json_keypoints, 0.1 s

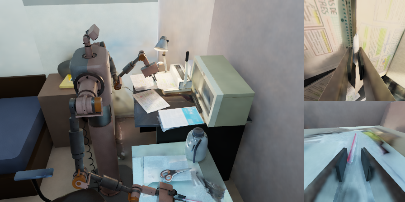R 487 -572 -164, 93 -20 -30, -21 -98 0, 24. L 477 498 62, 41 2 -91, 91 2 41, 9. Camera 198 -1307 1071, 11 82 -56, 99 -14 0
{"right": {"points": [375.2, -547.0, -128.1, 491.9, -550.1, -163.7, 482.5, -593.0, -163.6]}, "left": {"points": [428.0, 496.0, 171.8, 489.9, 498.1, 68.0, 463.8, 497.7, 56.4]}}

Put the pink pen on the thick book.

{"right": {"points": [379.6, -545.7, -127.9, 495.7, -549.3, -164.7, 486.7, -590.6, -164.9]}, "left": {"points": [428.1, 495.9, 171.8, 486.1, 498.0, 66.3, 467.9, 497.7, 58.2]}}
